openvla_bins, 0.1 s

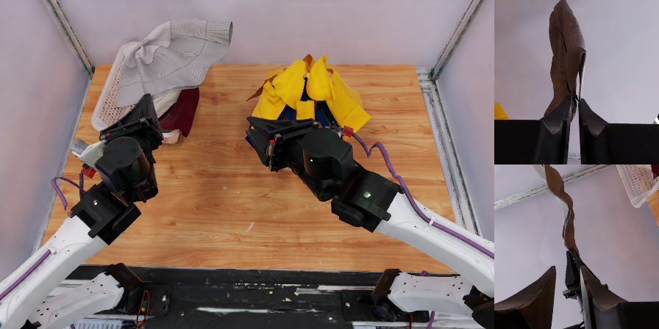R 16 -73 719, -48 -63 61, -11 73 67, 25. L -201 -122 741, -27 -83 49, -19 -45 -87, 7. Camera 962, -2 -50 -87

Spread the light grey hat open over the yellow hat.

118 124 132 130 125 127 76 128 128 128 128 128 128 14
